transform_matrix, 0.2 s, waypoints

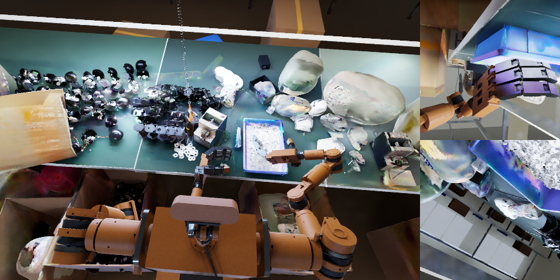R 633 -395 116, 97 -23 3, -20 -92 -33, 114, tips -130 -32 146, -225 -161 110, -204 -194 105, -174 -219 95. L 422 -88 144, -22 -96 15, 59 -26 -77, 111, tips -132 43 140, -203 167 113, -179 197 109, -150 222 99. Camera -100 -12 1269, 52 2 -86, 8 -100 2
right matrix: -0.106 -0.202 0.974 0.633 -0.317 -0.921 -0.226 -0.395 0.942 -0.333 0.033 0.116; gripper: 0.114; thumb: -0.130 -0.032 0.146; index: -0.225 -0.161 0.110; middle: -0.204 -0.194 0.105; ring: -0.174 -0.219 0.095
left matrix: -0.779 0.586 -0.224 0.422 0.083 -0.259 -0.962 -0.088 -0.622 -0.768 0.153 0.144; gripper: 0.111; thumb: -0.132 0.043 0.140; index: -0.203 0.167 0.113; middle: -0.179 0.197 0.109; ring: -0.150 0.222 0.099

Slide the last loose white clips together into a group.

right matrix: -0.107 -0.203 0.973 0.633 -0.316 -0.921 -0.227 -0.395 0.942 -0.332 0.035 0.116
left matrix: -0.780 0.584 -0.226 0.425 0.084 -0.259 -0.962 -0.085 -0.620 -0.769 0.153 0.144; index: -0.203 0.167 0.112
